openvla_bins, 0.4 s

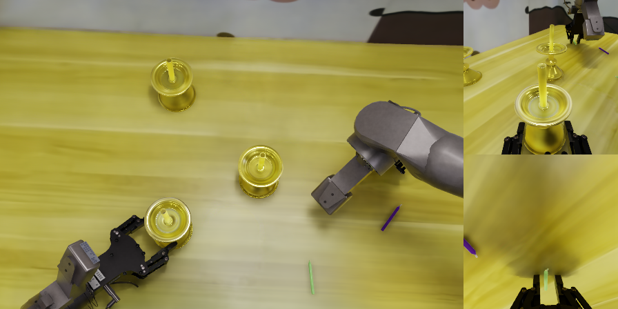R 282 -4 1015, 31 8 95, -60 -75 26, 20. L -119 129 940, 75 -50 43, 63 73 -26, 52. Camera 971, 0 -33 -94

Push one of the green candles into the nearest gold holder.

129 127 128 128 128 128 66 135 123 129 128 128 128 189
